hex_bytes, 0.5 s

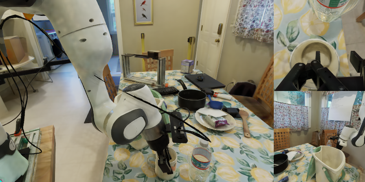R 97 510 396, 34 94 -3, -10 1 -99, 54. Camera 598, -2 44 90, 100 5 0

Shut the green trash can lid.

9C474525F8127F5816003
